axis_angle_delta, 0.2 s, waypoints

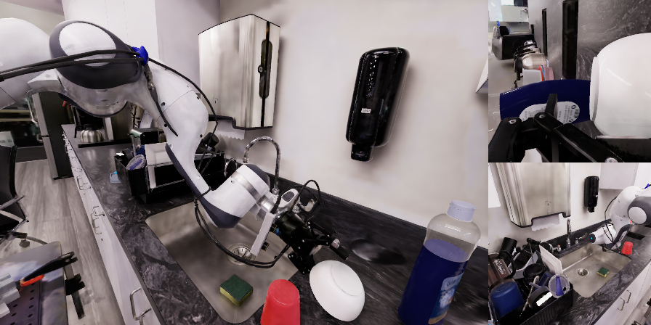R 639 -407 69, 1 -96 -29, -2 29 -96, 84. Camera 233 -516 420, 66 69 -29, 73 -68 4

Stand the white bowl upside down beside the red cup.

position: -1.0 4.9 -1.5; rotation: 1.00 -0.03 -0.02 16.8; gripper: 8.4
